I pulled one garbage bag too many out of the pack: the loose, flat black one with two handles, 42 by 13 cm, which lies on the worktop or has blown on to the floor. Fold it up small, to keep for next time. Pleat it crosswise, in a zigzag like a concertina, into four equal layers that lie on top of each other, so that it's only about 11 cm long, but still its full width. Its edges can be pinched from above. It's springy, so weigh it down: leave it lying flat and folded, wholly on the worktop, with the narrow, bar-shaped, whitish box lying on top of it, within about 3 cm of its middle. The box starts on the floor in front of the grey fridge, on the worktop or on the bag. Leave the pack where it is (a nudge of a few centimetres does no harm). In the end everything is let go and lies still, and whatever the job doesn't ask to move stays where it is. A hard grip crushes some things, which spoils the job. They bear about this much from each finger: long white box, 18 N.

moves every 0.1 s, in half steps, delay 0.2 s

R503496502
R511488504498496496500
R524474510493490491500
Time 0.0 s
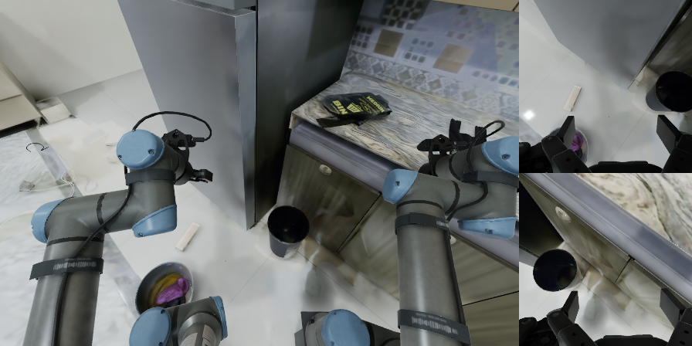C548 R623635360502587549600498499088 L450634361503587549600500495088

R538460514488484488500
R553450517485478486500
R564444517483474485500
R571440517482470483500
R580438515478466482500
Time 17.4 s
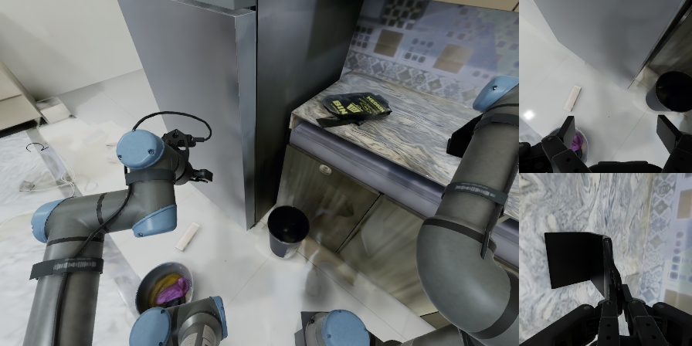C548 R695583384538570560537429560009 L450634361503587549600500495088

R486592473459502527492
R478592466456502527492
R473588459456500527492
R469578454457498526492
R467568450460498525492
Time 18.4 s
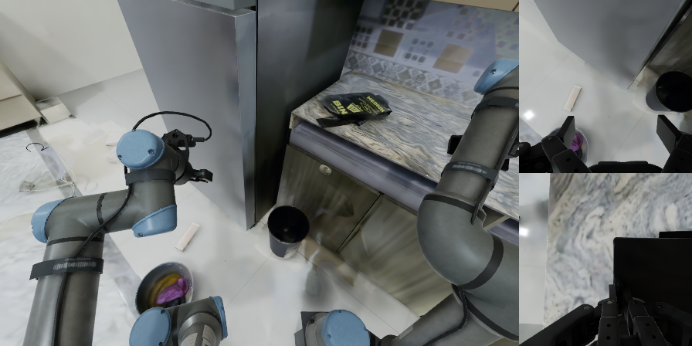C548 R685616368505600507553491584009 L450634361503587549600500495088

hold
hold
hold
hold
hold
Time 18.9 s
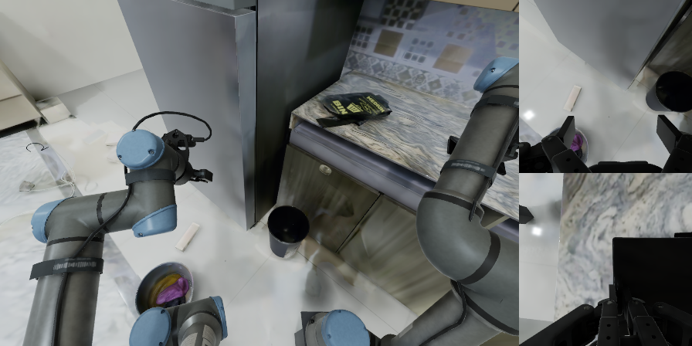C548 R684617366501600503553497585009 L450634361503587549600500495088

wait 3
R500498504500504500492
R498496511500510500492
R495492520502518501492
R493492528502524501492
R491492534502528504492
R489492538502534504492
R486490543502538504492
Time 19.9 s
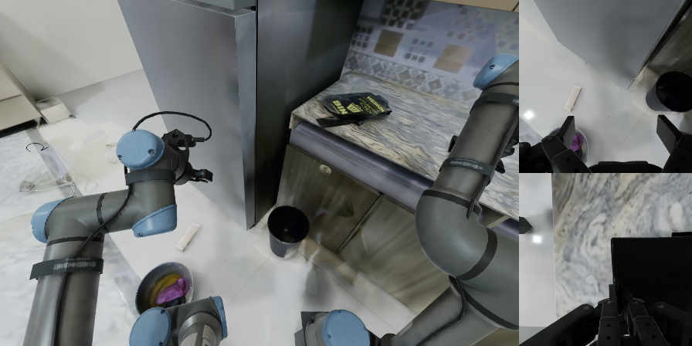C548 R683616369501600504563496578009 L450634361503587549600500495088

R482490545502542504492
R480490549501544505492
R479492551502548508492
R477492551502550508492
R475496550502552508492
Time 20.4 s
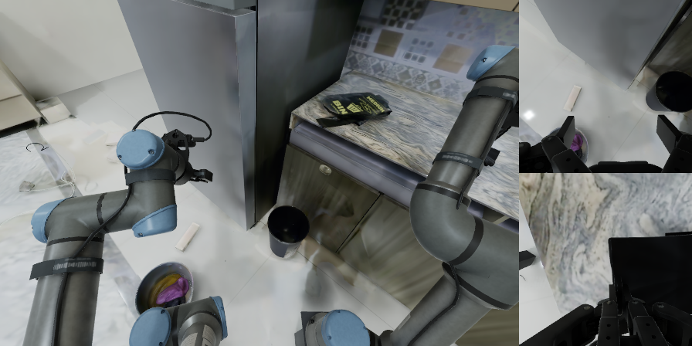C548 R680613379499600506584498555009 L450634361503587549600500495088

R470498550500554507492
R468500551500556507492
R464502549500556507492
R464504546501556510492
R461506542501554510492
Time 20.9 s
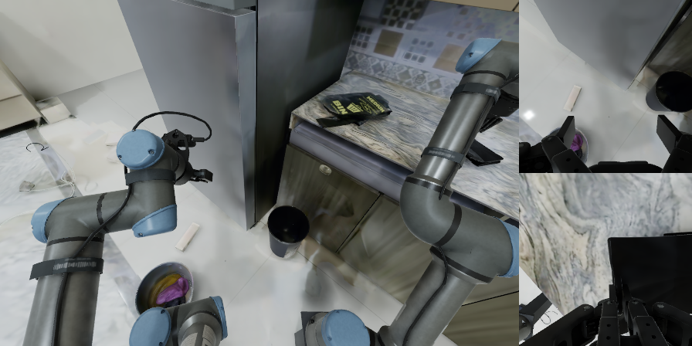C548 R674612389496600508599502516009 L450634361503587549600500495088

R462508540500554512492
R460510537498554511492
R459508534499552509492
R458514531498550508492
R460510525498546508492
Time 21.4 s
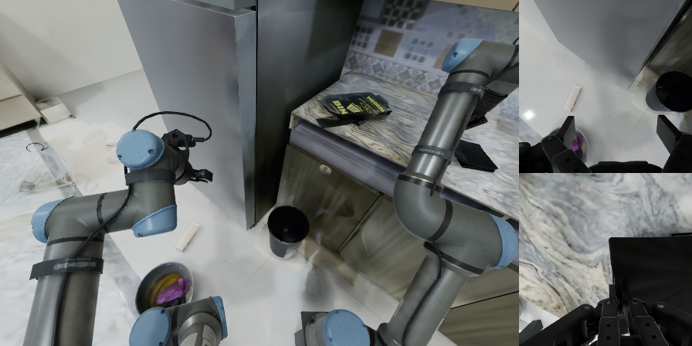C548 R666613398493599510596510473009 L450634361503587549600500495088

R462512521497544510492
R463512520499540509492
R466512517499536509492
R469510514499532506492
R475508511497526505492
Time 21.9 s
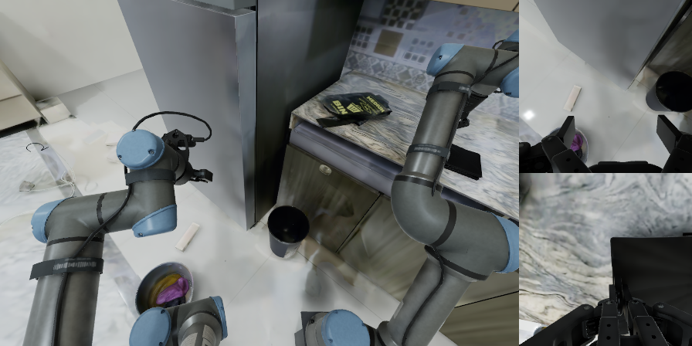C548 R657616403490599512580515442009 L450634361503587549600500495088

R479510508498522503492
R485506505500516504492
R488504505501510503492
R493500503
hold
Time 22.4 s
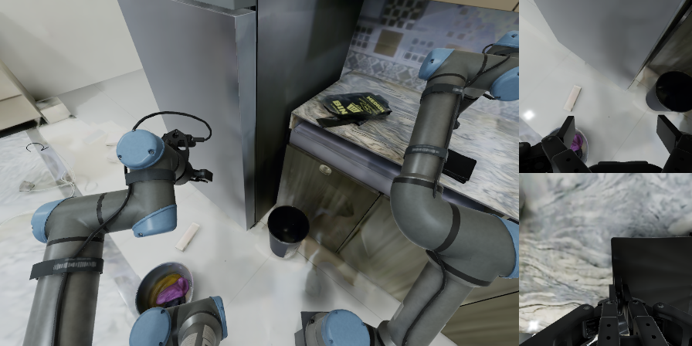C548 R653618405488598513567517428009 L450634361503587549600500495088

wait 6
R498500499501500503492
R499502497506500510492
R499500495513500522492
R502498492521500531492
R503490490529500538492
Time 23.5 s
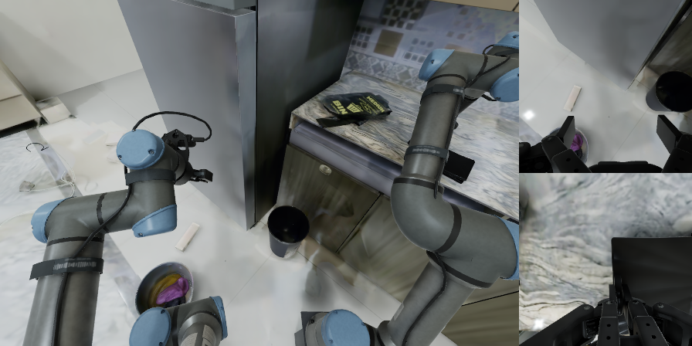C548 R652618405484598515566521428009 L450634361503587549600500495088

R509482489534500541492
R514470485540500542492
R520458482544502540492
R525450478546504536492
R529446475544504531492
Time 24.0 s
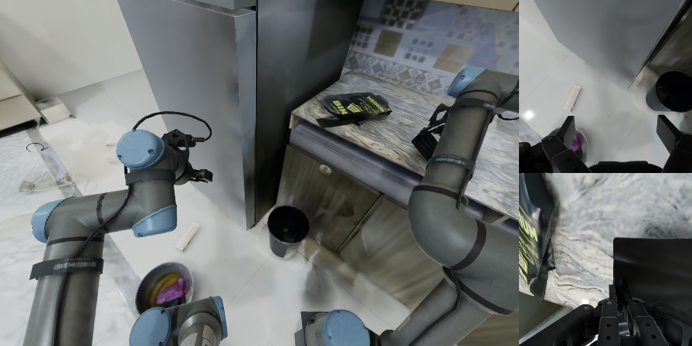C548 R653615403457582537554556437009 L450634361503587549600500495088

R529450475541504524492
R525458478534504518492
R516472484522504511492
R508486491509502505492
R502496497
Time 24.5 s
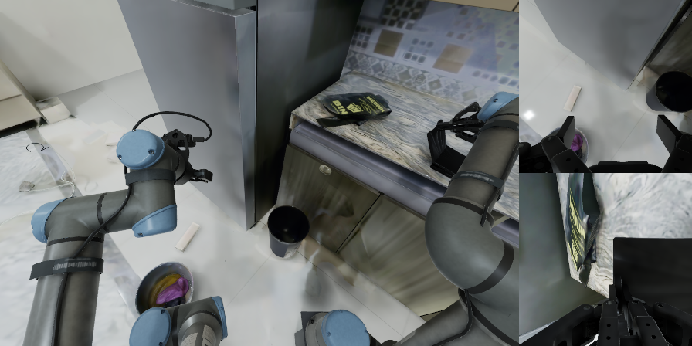C548 R659604398444556560538583458009 L450634361503587549600500495088

hold
hold
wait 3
R510498492
R517496482
R523492477
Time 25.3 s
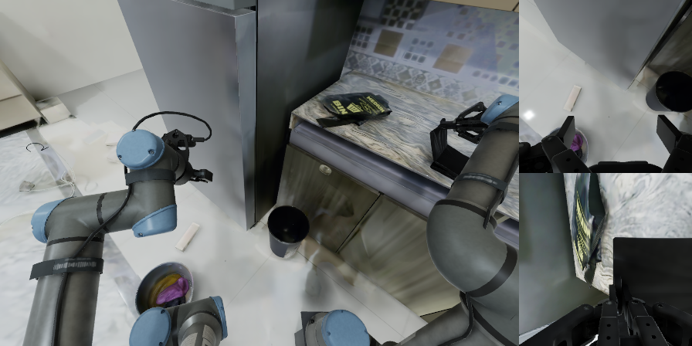C548 R659603397443554562536584460009 L450634361503587549600500495088

R523492477
R523492477502500501492
R521492476
R521492476
R520492477502500501492
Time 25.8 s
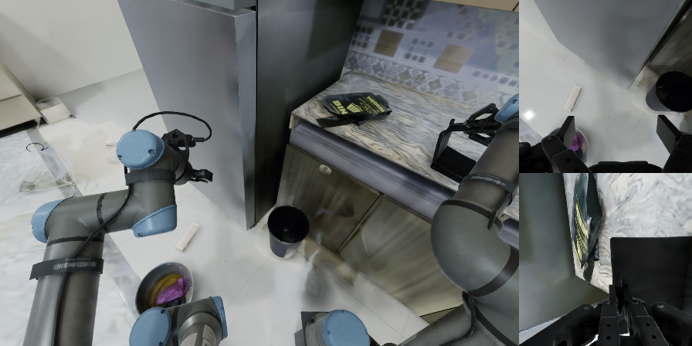C548 R664601392443554562536584460009 L450634361503587549600500495088

R515496486
R513498487
R513500487
R517500482
R516502484
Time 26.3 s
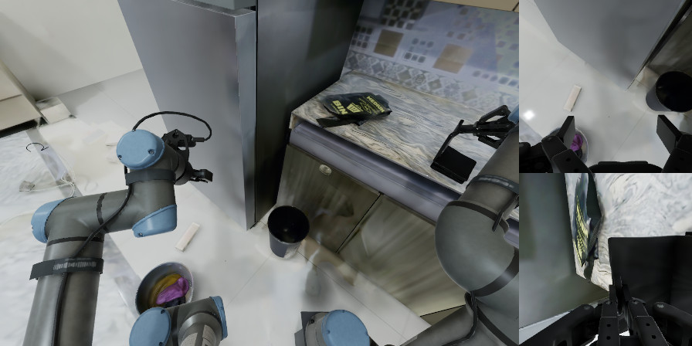C548 R668600388443553563536585461009 L450634361503587549600500495088

R514502485
R513502487
R512500488498500499492
R511500490
R508502491
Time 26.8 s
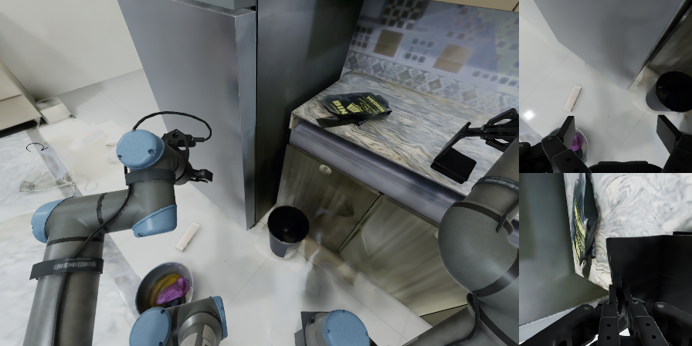C548 R671600385443553563536585461009 L450634361503587549600500495088

R507502492
R507502492
R507500492
R507502492
R506502494
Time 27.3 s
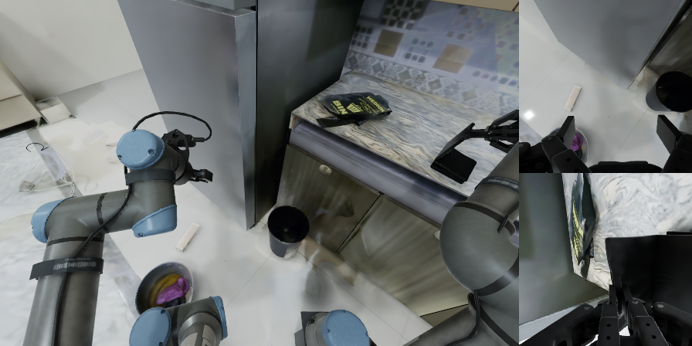C548 R673600383443554563536584460009 L450634361503587549600500495088

R505502496
R505500496
R505500496
R505502496
R505502496
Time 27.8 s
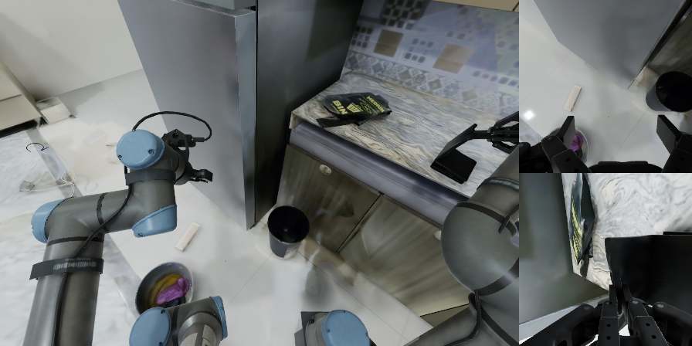C548 R674600382443554563536584460009 L450634361503587549600500495088

R505502496
R505502496
R503502495
R503500495
R505500496
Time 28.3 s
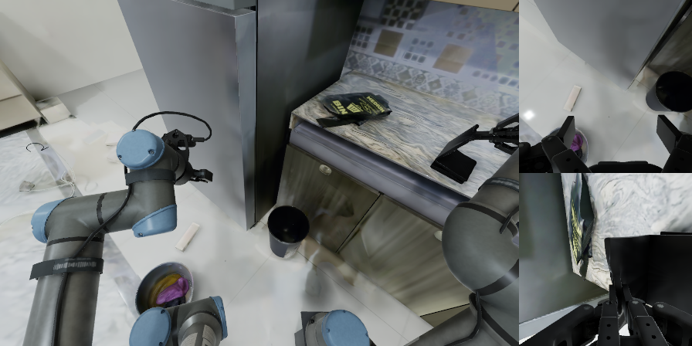C548 R675600381443554563536584460009 L450634361503587549600500495088

R505500496498498499492
R504502498
hold
hold
hold
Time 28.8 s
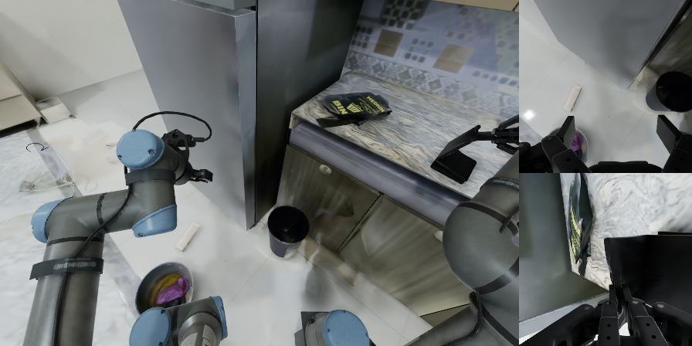C548 R675600380443554562537584460009 L450634361503587549600500495088

hold
R507506492497500498492
R515512483496500495492
R520516477492500493492
R520518477492500493492
R520518477492500493492
R520518477494500494492
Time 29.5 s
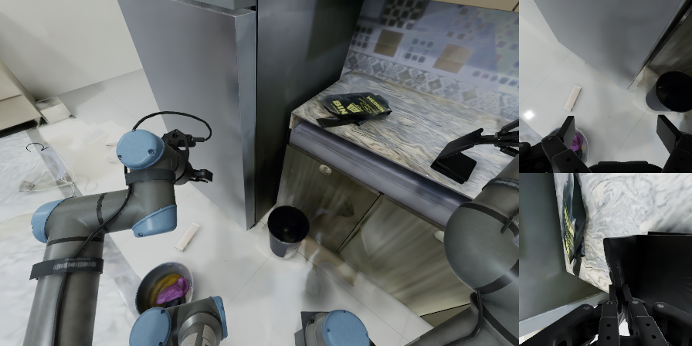C548 R678602377445558560539582457009 L450634361503587549600500495088

R520516477494500494492
R514510485496500495492
R513514487494500494492
R512520488492500493492
R514526485489500491492
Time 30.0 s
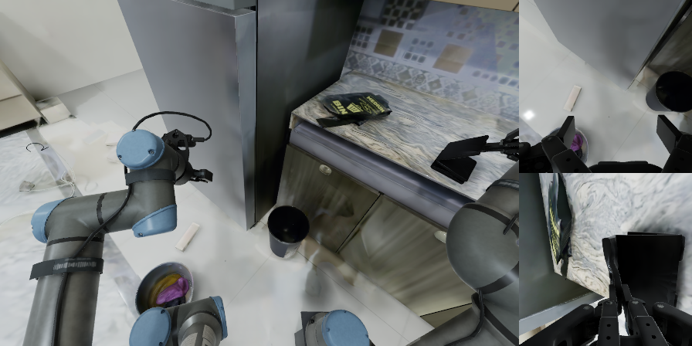C548 R682606373447563557542578454009 L450634361503587549600500495088

R514528485491500492492
R511522486492500490492
R510522487493500491492
R510518487493500491492
R505512491496500495492
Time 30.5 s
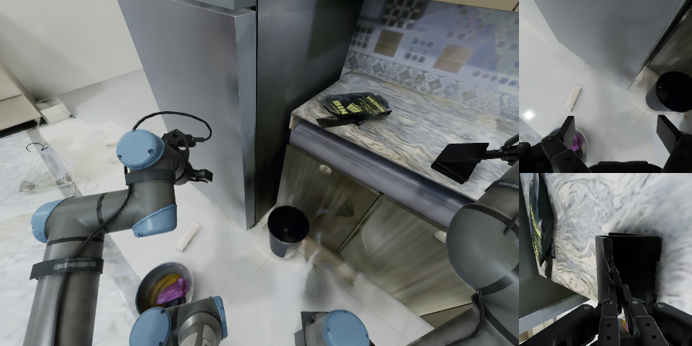C548 R685612370451570553547572448009 L450634361503587549600500495088

R503510495496500495492
R501512498496500495492
R500516500494500494492
R498516499493500496492
R498514499495500497492
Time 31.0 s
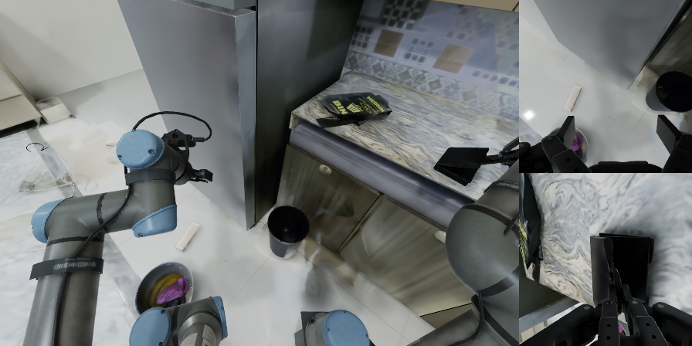C548 R686615368455574550550567445009 L450634361503587549600500495088

R499512497496500495492
R498510499
R498508499498500496492
R498508499
R500508500497500498492
